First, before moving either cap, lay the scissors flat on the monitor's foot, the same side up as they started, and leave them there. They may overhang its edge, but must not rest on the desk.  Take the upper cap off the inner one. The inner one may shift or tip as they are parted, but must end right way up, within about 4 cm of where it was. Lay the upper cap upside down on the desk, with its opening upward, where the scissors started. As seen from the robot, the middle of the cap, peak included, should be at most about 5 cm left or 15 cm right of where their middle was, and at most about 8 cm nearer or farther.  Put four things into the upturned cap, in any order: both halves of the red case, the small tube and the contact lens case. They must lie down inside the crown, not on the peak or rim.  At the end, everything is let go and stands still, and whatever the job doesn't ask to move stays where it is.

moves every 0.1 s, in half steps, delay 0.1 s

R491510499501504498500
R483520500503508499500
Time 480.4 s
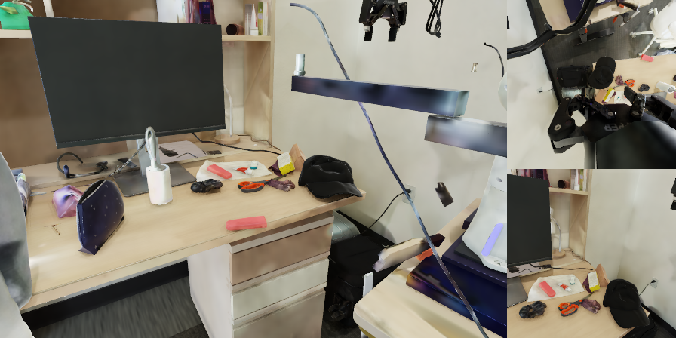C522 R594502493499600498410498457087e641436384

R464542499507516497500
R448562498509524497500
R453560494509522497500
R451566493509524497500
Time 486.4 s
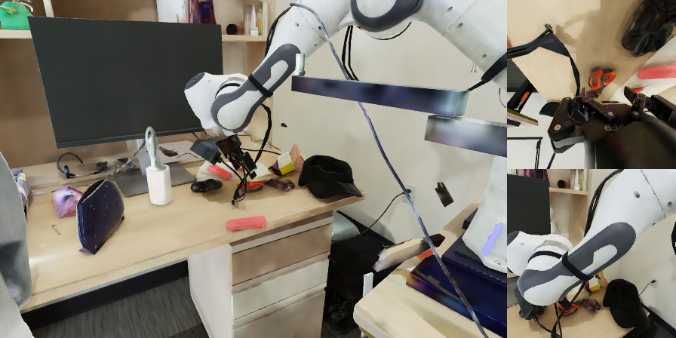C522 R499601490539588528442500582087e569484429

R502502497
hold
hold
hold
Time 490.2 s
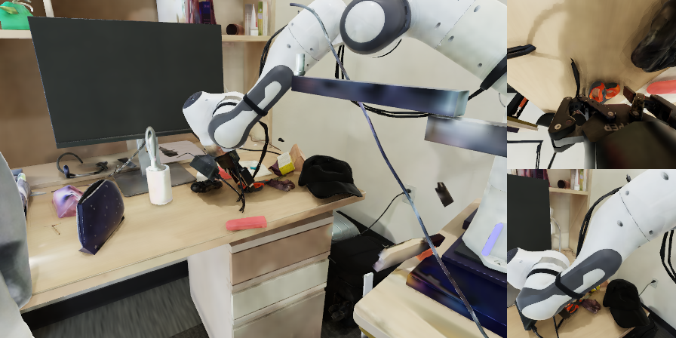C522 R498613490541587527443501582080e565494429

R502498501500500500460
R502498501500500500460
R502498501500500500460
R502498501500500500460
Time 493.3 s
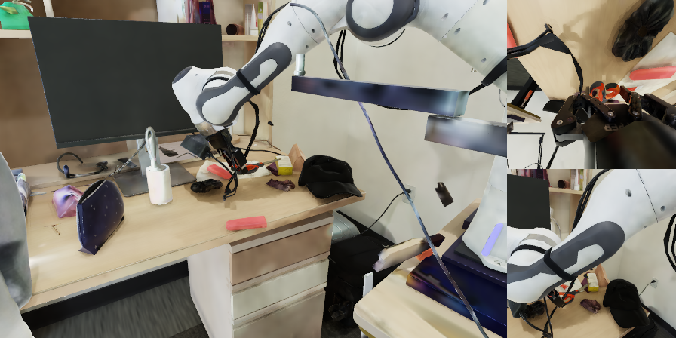C522 R493597488541587528442501582072e566488426

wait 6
R499502504500496500490
R498502506500492500490
R496502509500480500490
R494500513501470503490
R490500518502458504490
R490496518502450504490
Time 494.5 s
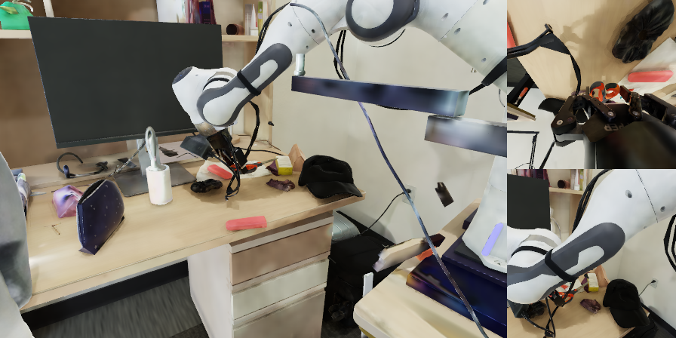C522 R492597490539587530436502577072e566488426

R494490515502446501490
R496484512502444501490
R498482510502442501490
R499482509501442503490
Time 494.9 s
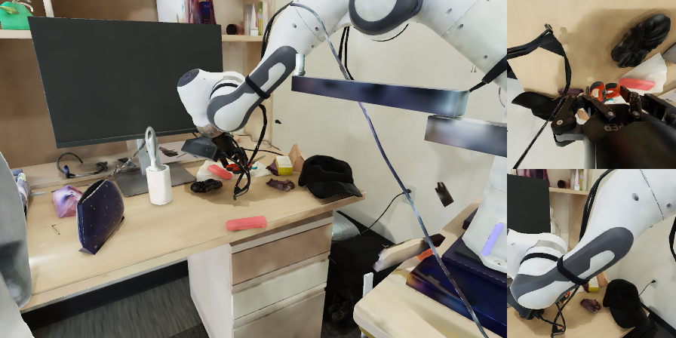C522 R489598493530587539419502559072e567485426

R500484507501440503490
R501484506501440503490
R502484504499440502490
R502484501499440502490
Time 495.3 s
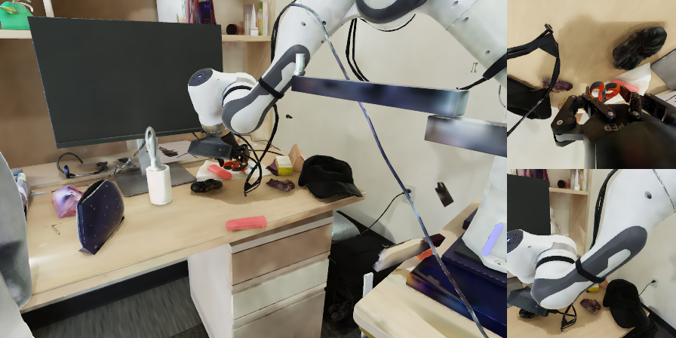C522 R487597496518587546406501534072e570480427

R500482500499440502490
R498482499499440502490
R497484498499440502490
R497484498499440502490
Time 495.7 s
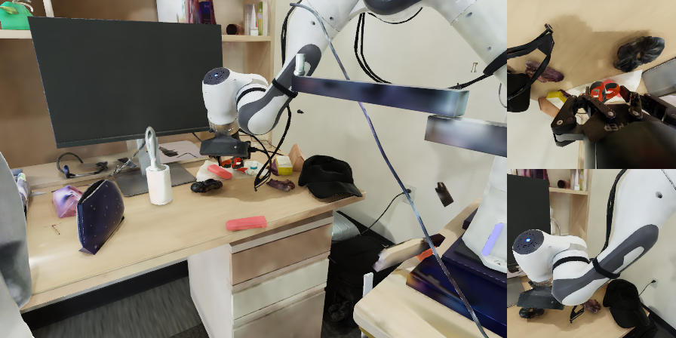C522 R485597499505587549400502507072e574476429

R495484497499440502490
R495484494499440502490
R490486490499440502490
R484488489498440503490
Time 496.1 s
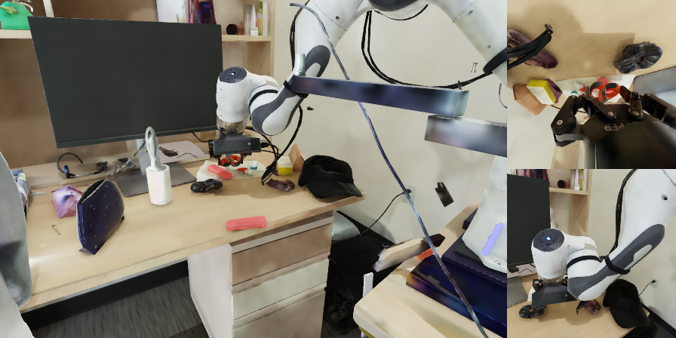C522 R484596502491587548402502479072e577474432

R476490486498440503490
R467494484498440503490
R460500484499440502490
R450508485501440503490
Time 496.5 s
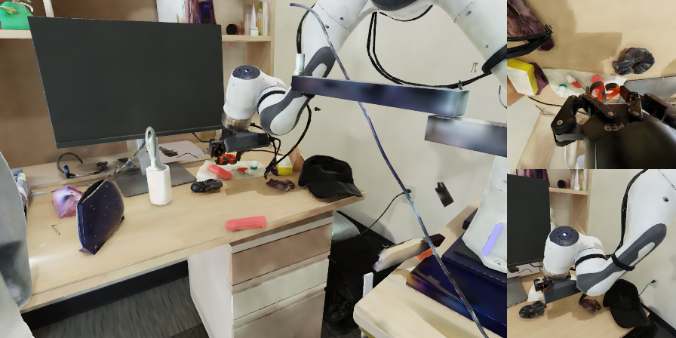C522 R481595503479588544412502453072e580475436

R443512487499440504490
R435514492498440506490
R432514497498442506490
R430514500497442508490
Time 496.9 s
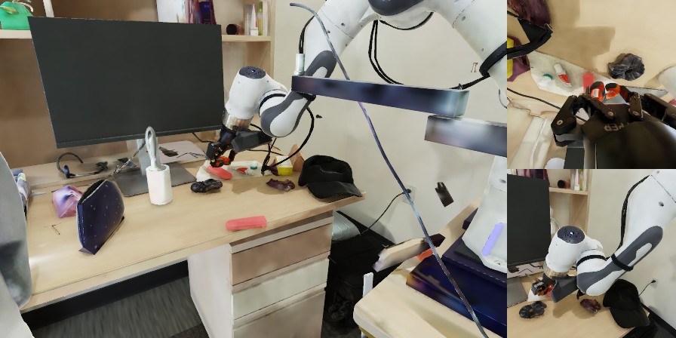C522 R476596502469588536429503430072e583478442

R428512501497442508490
R427512500499442509490
R427512503499444509490
R431514505498446506490
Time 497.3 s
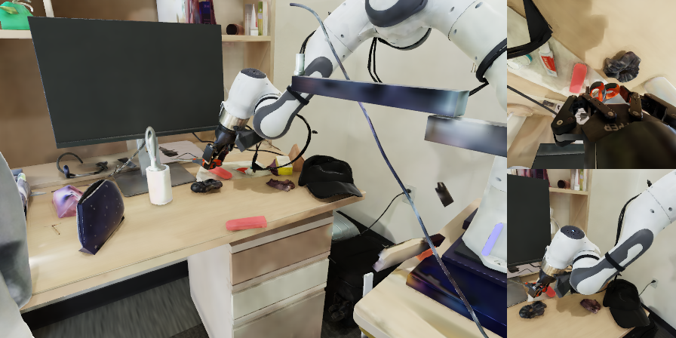C522 R468598502459588524452502412072e587487450

R429518504498452506490
R426520505499458504490
R422530504499470504490
R421534501499480504490
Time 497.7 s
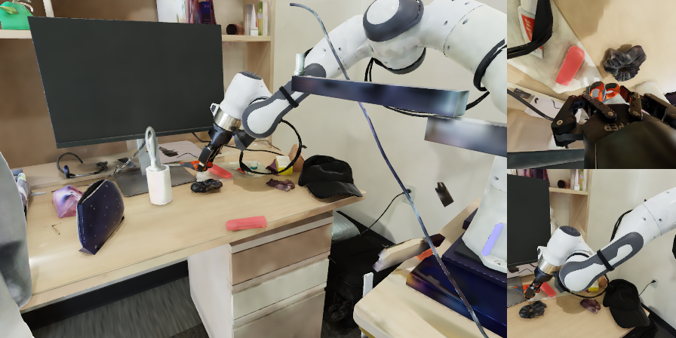C522 R460600502454588513475501403072e588498456

R433530502499488504490
R440530502501494503490
R447528502
R452524503
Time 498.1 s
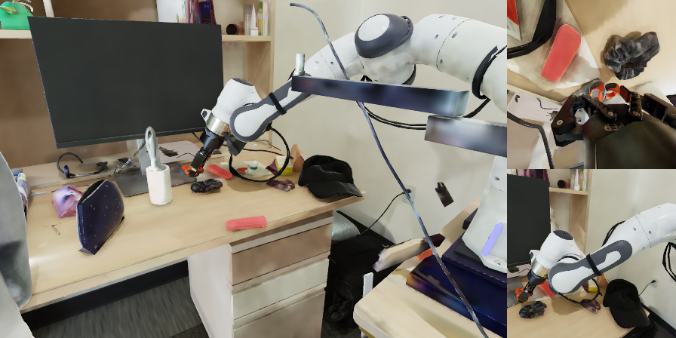C522 R453605502452587509482500402072e584509455

R457518502
R463516504
R471514504
R472514505
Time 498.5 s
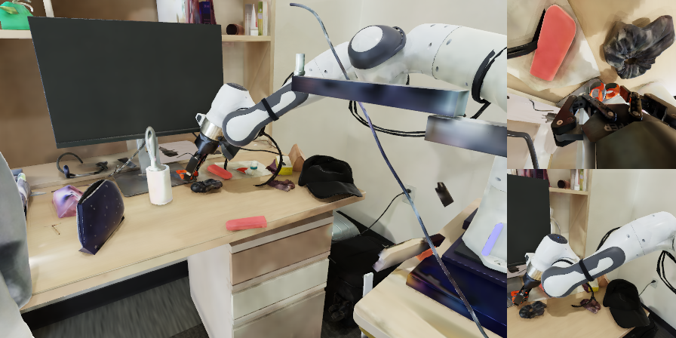C522 R448608501452587509483500402072e580515452

R475516505
R479514502
R480514501
R484508501500500500515
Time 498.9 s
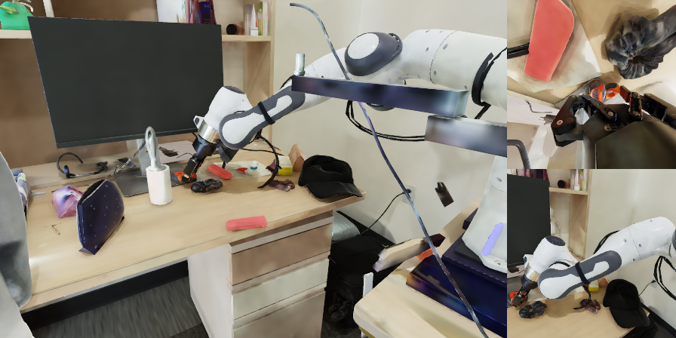C522 R447611502452587509482500402072e578518451

R487504501500500500515
R487500501500500500515
R488500499500500500510
R490500498
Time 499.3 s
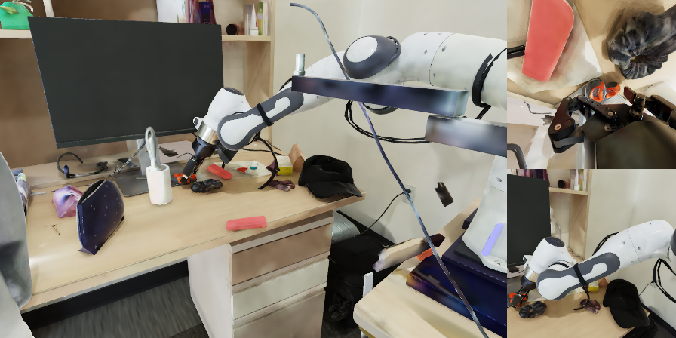C522 R446611502452587509482500402087e578520450

R491502496
R492502497
R496502499
hold
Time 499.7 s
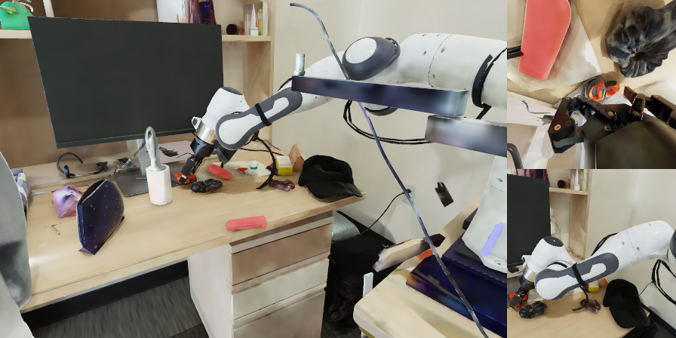C522 R445611502452587509483500402087e577521449

hold
hold
hold
hold
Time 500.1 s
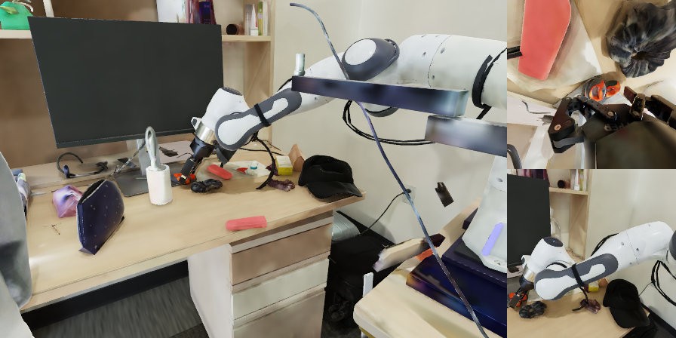C522 R444611502452587509482500402087e577521449

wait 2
R501494498
R501490498
R506474499
R511460498
R532442500
R554428499
R581426495501500496495
R601430492502498494495
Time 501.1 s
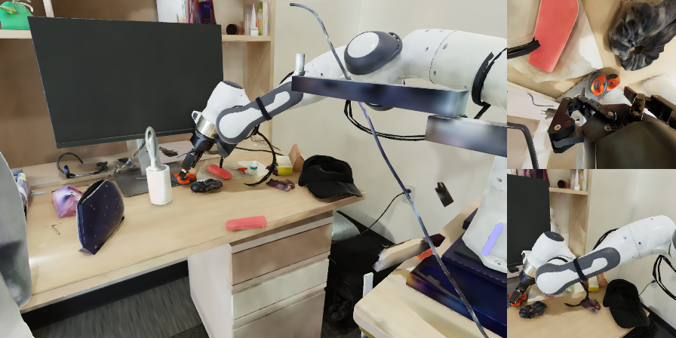C522 R446605504451587509483501401087e579516451

R602444486502498494500
R611452480508494488494
R616458476513488485494
R599466474514490487500
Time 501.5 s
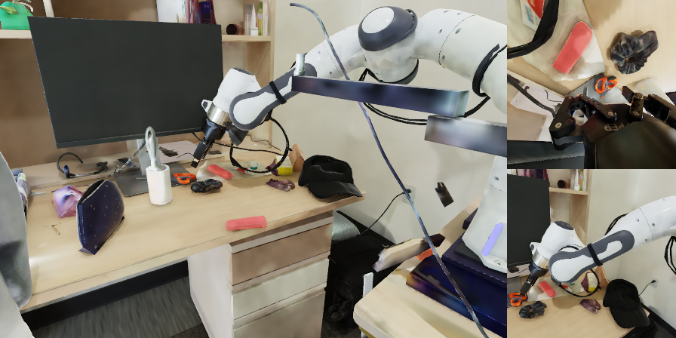C522 R456597505454588509486503401078e587503456

R605466475519484479495
R611466477525478474495
R621466479532472468491
R632464482535470463495
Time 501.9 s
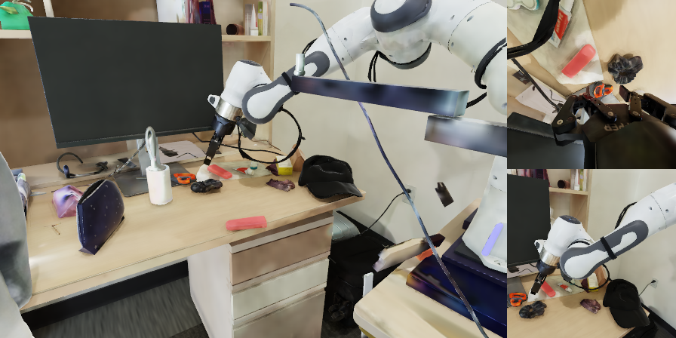C522 R466594503460591512495511401070e593492456

R638460484536468462490
R640460485537468460495
R641458483537468460490
R641458483537468460495
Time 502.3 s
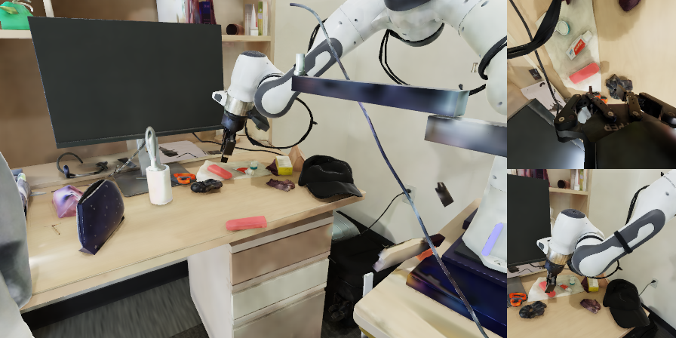C522 R480590502473594521514526404060e596479453

R639458482537466460491
R638458484537466460500
R637460481536466462500
R634460479536466462500
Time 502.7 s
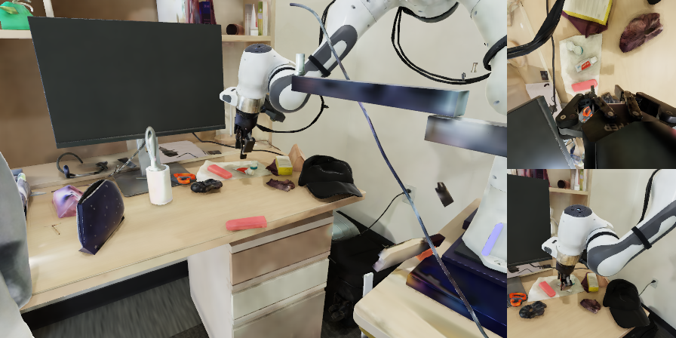C522 R495586501486593533535536414051e600468446

R630462474536466462500
R627462471538466463500
R623464466537466465500
R620464464537466465500
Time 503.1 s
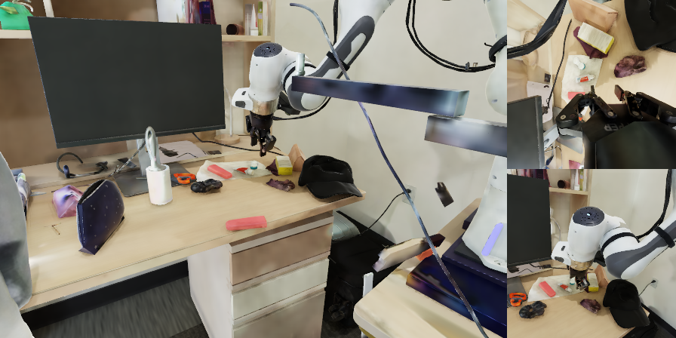C522 R509583500496589546556541427051e603459439

R618464463537466465500
R617462462537466465500
R615462460536466466500
R613464459536466466500
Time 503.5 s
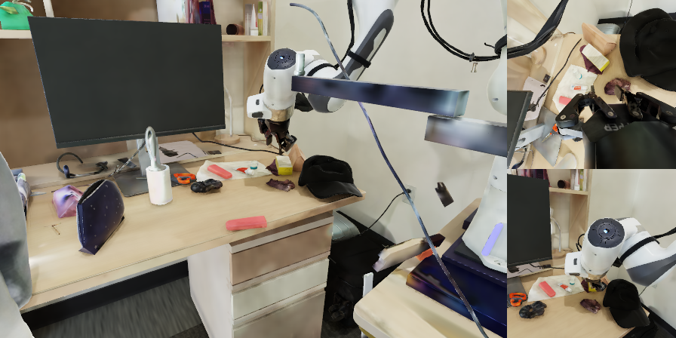C522 R523580498502580560574539445051e605451430

R613464459534466468500
R612466458534466468500
R612470461533466470500
R612474461533466470500
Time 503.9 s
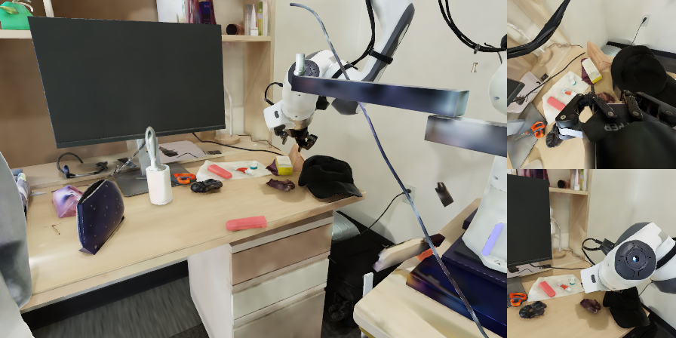C522 R537577495505568573588531465051e607446422

R612486468533466470500
R611496473531466470500
R604508477528466473500
R591514481524470475500
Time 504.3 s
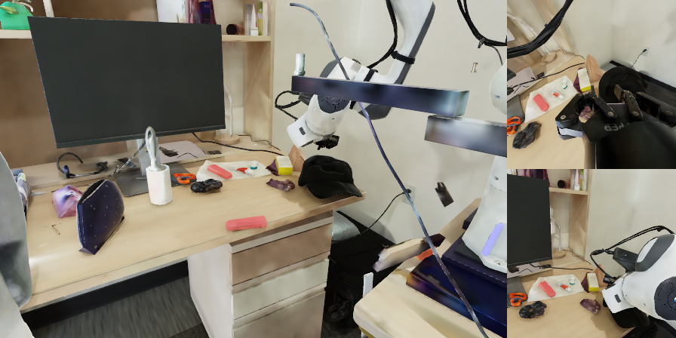C522 R551576494504554584597518484051e610443417

R577516480520474482500
R552512478512482489500
R540514477507484493500
R533514477506484495500
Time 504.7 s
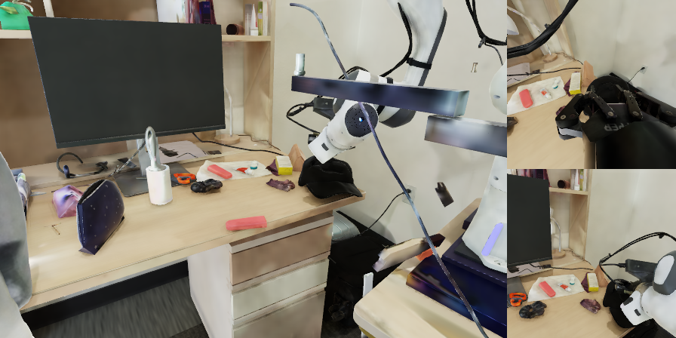C522 R562578495501544590600507496051e610443417

R532518478506484495500
R530520477503486495500
R529522476502488497500
R522522476500490500500
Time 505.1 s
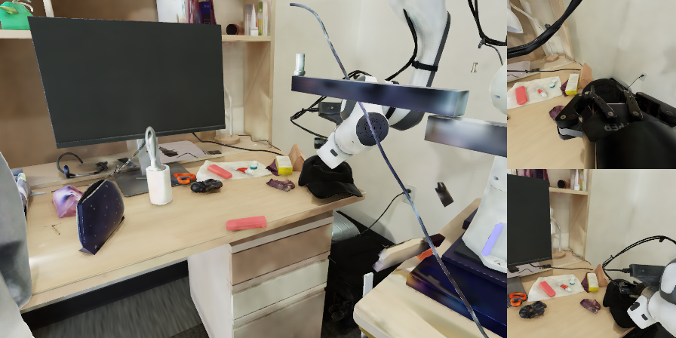C522 R565578496498539592600502501051e610443417

R522520476500490500500
R522522476498488499500
R522522476498488499500
R520520475497490501500
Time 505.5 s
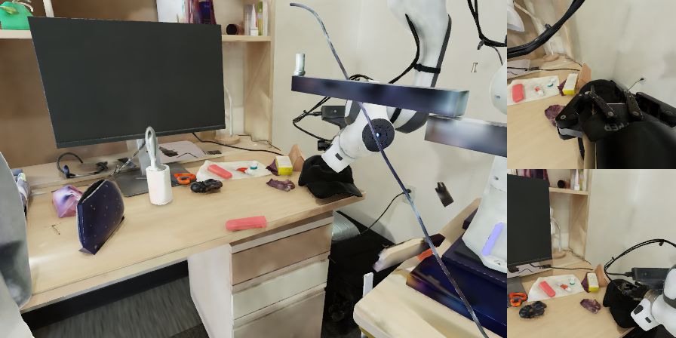C522 R568579496497537593600498504051e610444419

R515518474496492502500
R509516472495494504500
R508514474495494504500
R507514473495494504500
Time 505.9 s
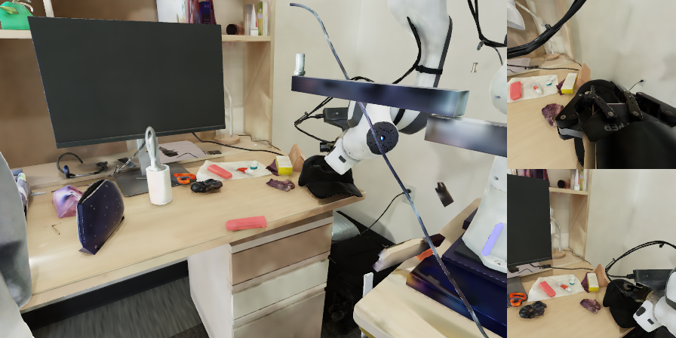C522 R569579496496536593600497505051e610444419

R507514473494494505500
R506512477495496504500
R506508485
R503502492
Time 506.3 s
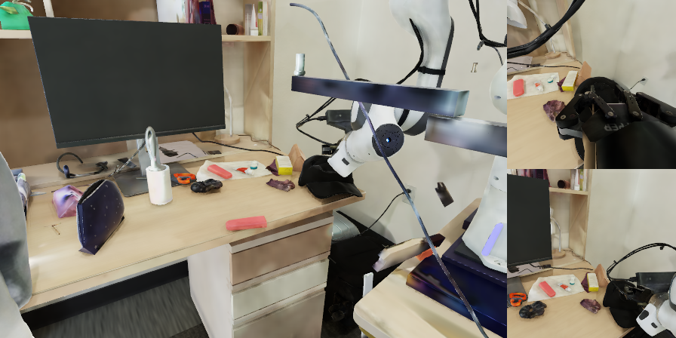C522 R570581494494537593600498507051e610444419

hold
R499496502
R499496502
R497496501
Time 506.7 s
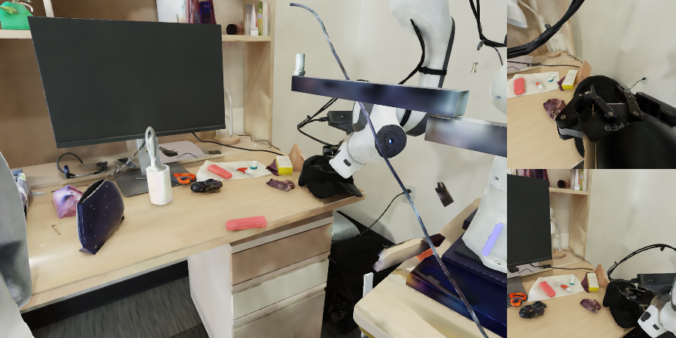C522 R570582493493538592600499508051e610444419

R497496501
R497496501
hold
hold
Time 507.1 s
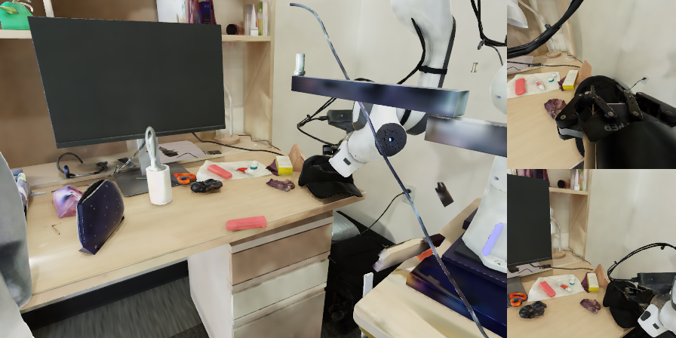C522 R570581493493538592600499508051e610444419

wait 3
R502508504
R501512506
R500526514
R500542522
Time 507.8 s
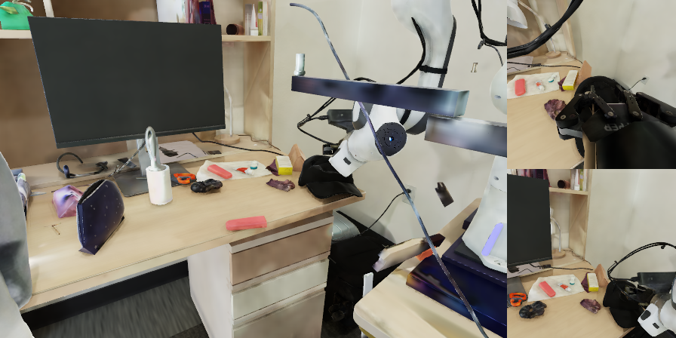C522 R570581493493538592600499508051e610444419

R497560529
R494574537
R492580536
R492582533
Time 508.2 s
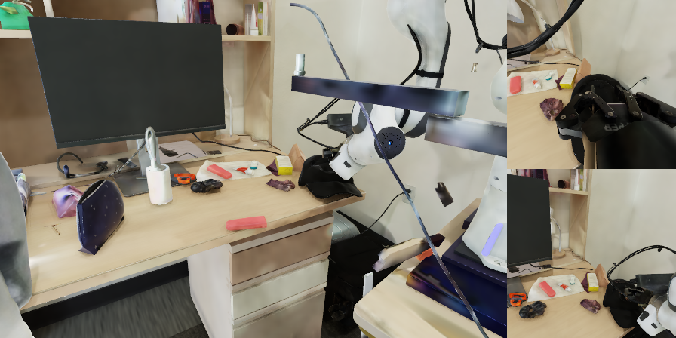C522 R571586496493539592600498508051e608447424

R492578526
R492574519
R492566512
R492558509
